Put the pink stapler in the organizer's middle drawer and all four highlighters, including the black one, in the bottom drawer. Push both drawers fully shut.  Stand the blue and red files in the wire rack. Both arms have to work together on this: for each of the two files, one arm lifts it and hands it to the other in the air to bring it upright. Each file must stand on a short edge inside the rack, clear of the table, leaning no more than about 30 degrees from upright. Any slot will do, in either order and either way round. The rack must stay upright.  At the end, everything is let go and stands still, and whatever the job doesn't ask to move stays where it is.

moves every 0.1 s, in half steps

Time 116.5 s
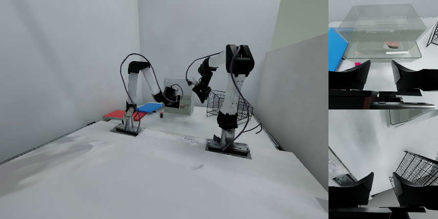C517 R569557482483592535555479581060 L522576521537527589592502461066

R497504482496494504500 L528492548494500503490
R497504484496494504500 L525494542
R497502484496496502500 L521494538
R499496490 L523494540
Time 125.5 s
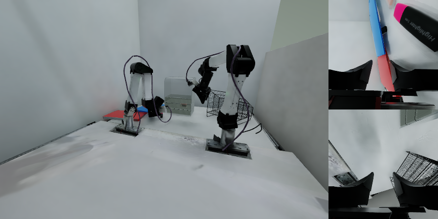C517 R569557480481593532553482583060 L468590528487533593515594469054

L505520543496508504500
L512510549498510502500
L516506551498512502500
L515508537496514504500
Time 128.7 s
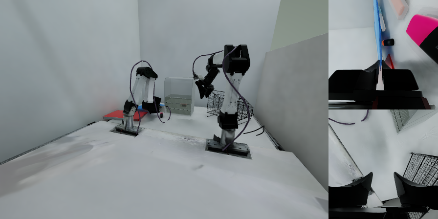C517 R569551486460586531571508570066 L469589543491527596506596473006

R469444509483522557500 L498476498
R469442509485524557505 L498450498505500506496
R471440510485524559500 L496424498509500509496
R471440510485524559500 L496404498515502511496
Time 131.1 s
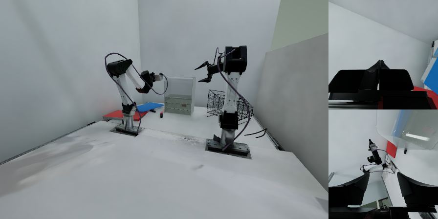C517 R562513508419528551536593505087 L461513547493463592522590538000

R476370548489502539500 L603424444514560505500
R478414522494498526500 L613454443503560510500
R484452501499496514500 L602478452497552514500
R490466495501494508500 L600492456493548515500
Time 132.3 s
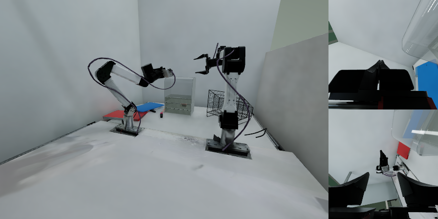C517 R559497514415516551519598501089 L495503526549469581528594519000

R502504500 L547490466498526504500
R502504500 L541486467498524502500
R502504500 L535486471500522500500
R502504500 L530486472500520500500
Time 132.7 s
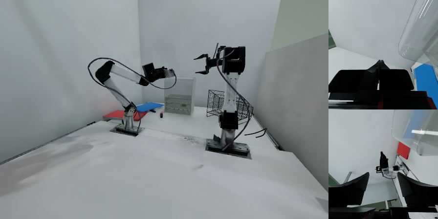C517 R559497514415516551519598501089 L500503523555472578526595516000

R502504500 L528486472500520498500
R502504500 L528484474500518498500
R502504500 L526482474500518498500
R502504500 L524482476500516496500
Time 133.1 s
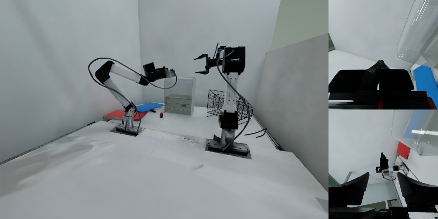C517 R559497514415516551519598501089 L503503521559473576525596514000

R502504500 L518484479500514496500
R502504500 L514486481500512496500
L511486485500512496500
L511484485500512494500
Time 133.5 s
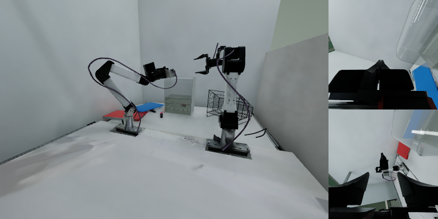C517 R559497514415516551519598501089 L504504521560474576524596513000

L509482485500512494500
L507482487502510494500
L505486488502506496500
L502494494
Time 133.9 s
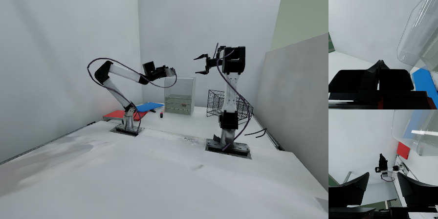C517 R559497514415516551519598501089 L505501519563472573527595513000

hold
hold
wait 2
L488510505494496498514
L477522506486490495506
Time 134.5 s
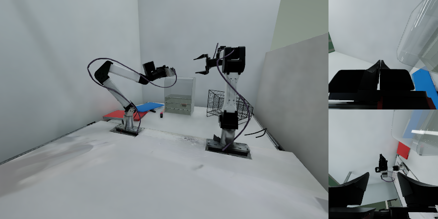C517 R559497514415516551519598501089 L505501519563472572528595512005

R486516497501502492500 L457542510475482492508
R474528494501502484500 L441562515463476489500
R457548488504504474495 L434578517457472490508
R439556481507504466495 L436590519454472494506
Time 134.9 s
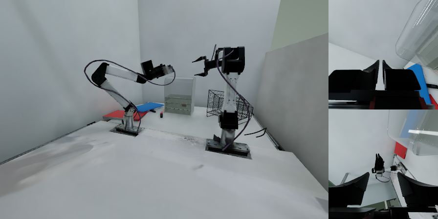C517 R556501514416520550523597499089 L498502520556475579536593505009

R440556477509506465500 L446596518458474499500
R442548475513508461495 L451602516458476501505
R448542478518510457500 L449602516458476501505
R453540482517510459500 L449598516460476501500
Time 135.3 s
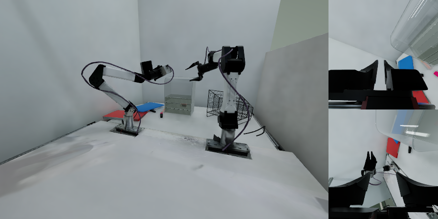C517 R544514510421535550541591500081 L491510521547488588542590491017

R451546484516510457495 L447596516460476501506
R453550488516510457495 L440596517458474501505
R457548490515512459500 L443590515460474501500
R456548492515512459500 L441584513460474499505
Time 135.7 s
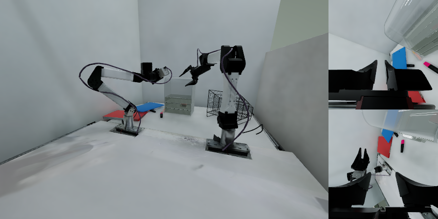C517 R534525506429549550557582501077 L485520523539502592545587479022

R460548499517512459500 L441576511462474495505
R463540505519512461500 L441566511464474493500
R463542509521512462492 L439564509464474493506
R462542517523512462492 L441562507464474493506
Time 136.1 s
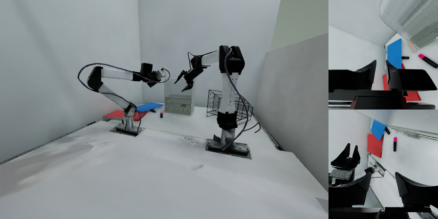C517 R526536503440561551572569502073 L477528525529516594551581471030

R462540521523512464494 L445562506464478493500
R462546527523512464495 L447564506464478493506
R461558535521512464495 L448564504463480491505
R463564537519512463500 L450562502465480491500
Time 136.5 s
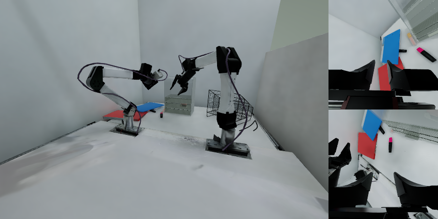C517 R519543502449567554582557505066 L470534526520527594558574466037

R463566539517512463495 L452562502465482491505
R462562541519512463500 L454564502462482493505
R462554545521512466500 L456564502464482493500
R460548551523512468495 L456562500462482493506
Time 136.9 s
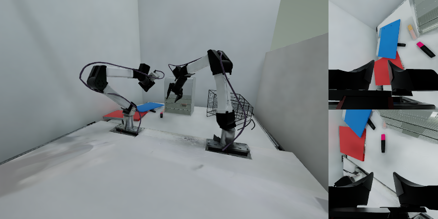C517 R512561502466577553593537505061 L461542528512541590567564462042

R457538559525512470495 L458564499463484491506
R455532562527512470500 L456562498463484491500
R455534562527512470495 L458560499465484491505
R455538558527512468500 L460560499465484491505
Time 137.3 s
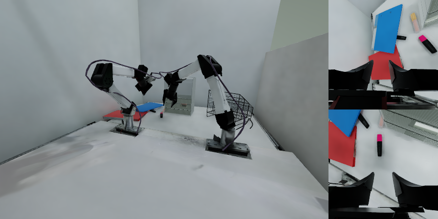C517 R505573506480580556598521505055 L454549529506555583574554459049

R455540557525512468500 L460560499465484491500
R457540557525512468500 L458558499465484489506
R457542555523512468500 L458556499465484489505
R464544549521512466500 L458554497465486489500
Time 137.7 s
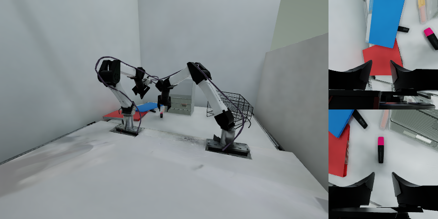C517 R498583511491579560600507506054 L448557530501567574579545459056

R481524537516510473500 L454558498461482487505
R496500526514508481500 L448568500457480486505
R509478517513508491500 L442576497453478484509
R506462523514508495500 L440578495451478484506
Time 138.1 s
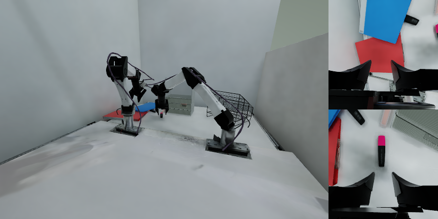C517 R495591513500579561600496505054 L438567532497581559588530462064

R502464522514508499500 L442576493451478482509
R500464522514508499500 L444572493451478482506
R499468518512506501500 L465552491463486487500
R499476512508504501500 L467550487465488489505
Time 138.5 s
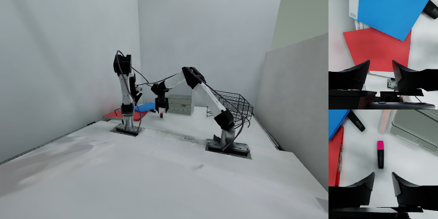C517 R496588515503576565600494503054 L430576534497591541594516469071

R500486504 L471544484469490489505
R498490502 L465546485467488489500
R496492500 L472538480473490492500
R496492500 L480534478475492492505
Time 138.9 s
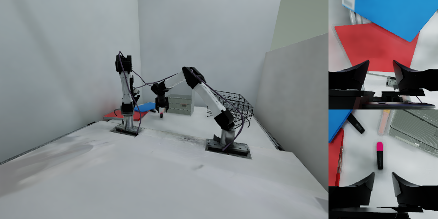C517 R496587516504575566600494502054 L425581535498595531596510474075

R496494500 L486526477477494492505
R496494498 L484526481477494492500
R496494498 L484528479477494492500
R496494498 L486528475478496494500
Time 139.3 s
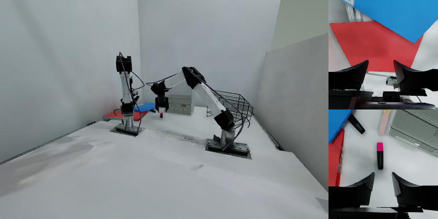C517 R496587516504575566600494502054 L422584536500597526597506477080

R496494500 L488524475478496494500
R498494500 L488524475480496494500
R498496500 L488522477478496494500
L492520473482496495500
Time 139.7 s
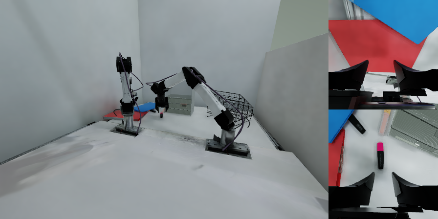C517 R496587515503575566600494502054 L420586536501598521598504480080

L496516474484498495500
L498512472486500495500
L500510472486500495500
L500510472486500495500
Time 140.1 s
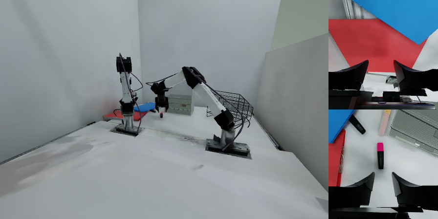C517 R496587516503575566600494502054 L420587536501598520598503480080

L500510474488500497500
L500510476488500497500
R500504498 L501508482492502497500
L501506488
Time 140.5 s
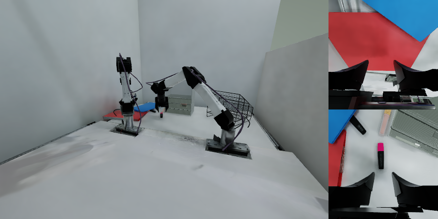C517 R495586516503575566600495502054 L420588533502599515598501481080

R500504500 L500504494
hold
hold
hold
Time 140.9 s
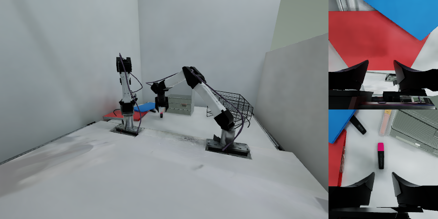C517 R495586515503575566600495502054 L420588533503599515598500480080

hold
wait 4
R497512514 L500510500
R494522528 L500518500
R490536545 L500530502
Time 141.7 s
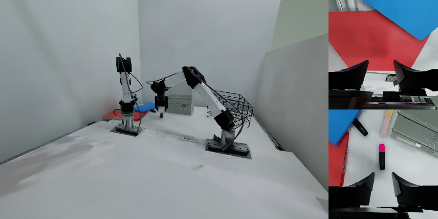C517 R494584517501574567600497502054 L420589533503599514598500480080

R490554551 L500534502
R500574546495500494500 L498534504
R509578537493500491500 L497528508
R510562527493498491500 L497520508
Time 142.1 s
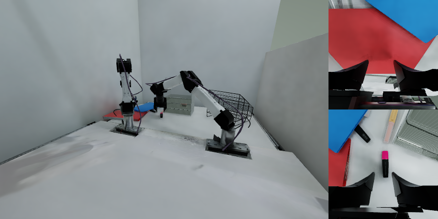C517 R491589524501574568600498501054 L420594533503599513598499480080

R508550523495498492500 L497516508
R506544519497498494500 L498512506
R511548517495498492500 L500512504
R513554515495498492500 L500512502
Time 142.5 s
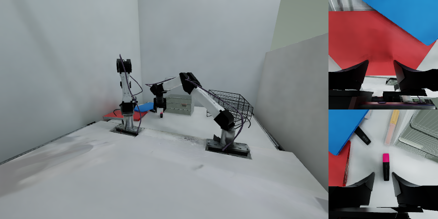C517 R491590526500573568600498501054 L420595533503599514598500480080

R513554517495498492500 L500514500
R515554517495498492500 L500514500
R513548515495498494500 L500512502
R511542511497498494500 L500508502
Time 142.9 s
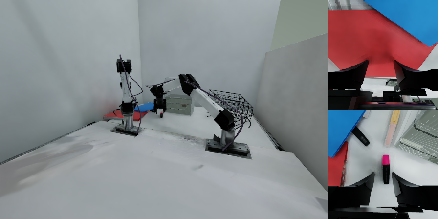C517 R491593528501574567600498501054 L420596533503599514598500480080

R511538507497498494500 L500504502
R510536505497498494500
R510536505497498494500
R510536505497498494500
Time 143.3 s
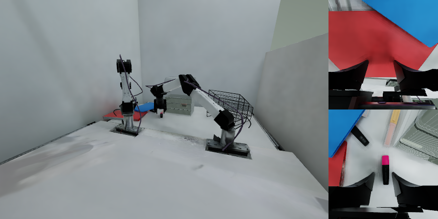C517 R491594528501574567600497502053 L420597533503599514598500480080

R510534505496500496500
R505524506
R501506506
R498494506
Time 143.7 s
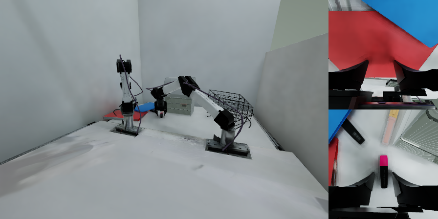C517 R493599528503575566600495502053 L420597534503599515598500480080

R496494502
R496496502
R496496502
R496494502
R498496502
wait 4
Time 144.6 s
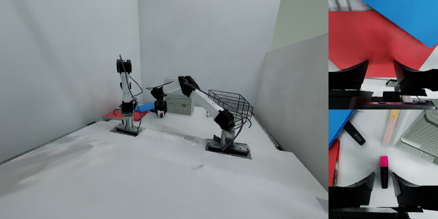C517 R493598529502575566600495502053 L420597534503599515598500480080

R500500498500500500460
R500500498500500500460
R500500498500500500460
R500500498500500500477
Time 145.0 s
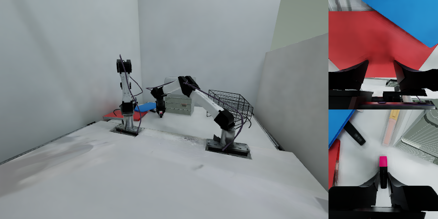C517 R492598529502575566600495502024 L420597534503599515598500480080

R500500498500500498477
R500500498500500498477
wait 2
R502482494
R503464488
R518444475498500500490
R533422463
R538412455
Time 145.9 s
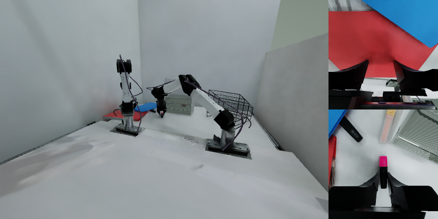C517 R495596525504576564600493502024 L420597534503599515598500480080

R550416458500498504490
R561434461499498508490
R578462456496498506490
R556474473498498506490
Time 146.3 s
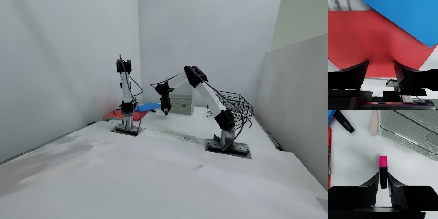C517 R505590517504579562600493502024 L420597534503599515598500480080

R556472483501498508490
R554470478503496510490
R569472466501494510490
R550466478503494510490
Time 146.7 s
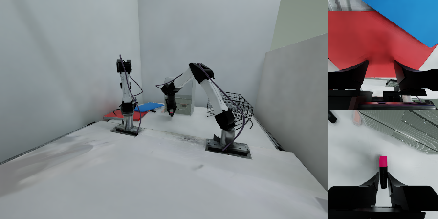C517 R516590512503581559600494502024 L420597534503599515598500480080

R549464486505494510490
R552470482505494510490
R567480463501492508490
R552480472501494506490
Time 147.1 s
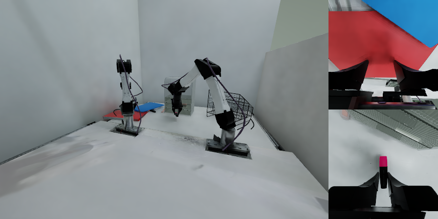C517 R526589507501581558600496503024 L420597534503599515598500480080

R552474478503492506490
R552476478505490506490
R569484464503490506490
R554484472504492504490
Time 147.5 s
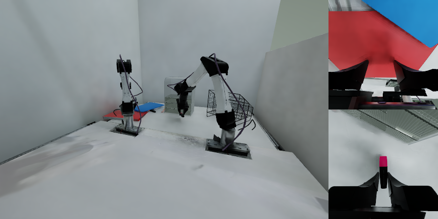C517 R536589502499582558600498505024 L420597534503599515598500480080

R552480476505490506490
R552482474508488505490
R567490461506486504490
R552488472506490502490
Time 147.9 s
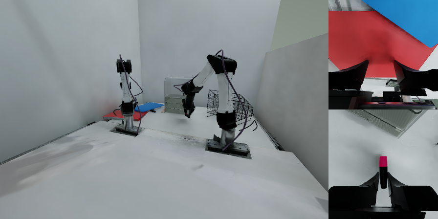C517 R545588497497582558600498507024 L420597534503599515598500480080

R552486478508488503490
R550488474508486503490
R566494459508484503490
R553492470506488502490
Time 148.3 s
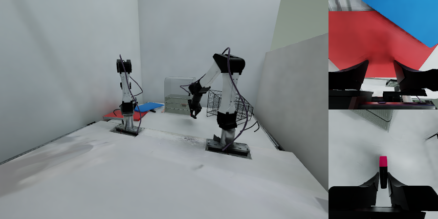C517 R557588492496581559600498509024 L420597534503599515598500480080

R550490474510484503490
R548492474510482501490
R564498459510480501490
R551494470508484501490
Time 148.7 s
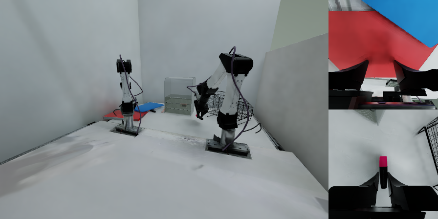C517 R567588486494579561599498512024 L420597534503599515598500480080

R548494474510482501490
R546496472510480501490
R558504459508478501490
R547500468508482501490
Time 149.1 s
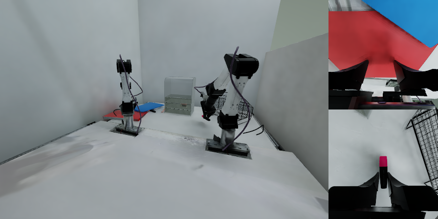C517 R578587482493577563599497515024 L420597534503599515598500480080

R528512478508482501490 L500502500
R511528483506480500490
R510540481504482502490
R511536487504486502490
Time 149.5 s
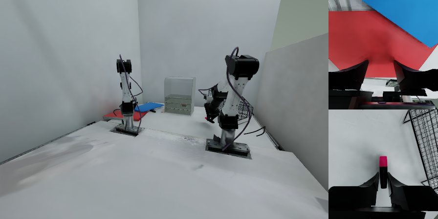C517 R582591478491577563598496519024 L420597533503599515598500480080

R504522496506488502490
R494520501506490502490 L500504500
R490520503506490502490 L500504502
R490524501504492504490 L500504502
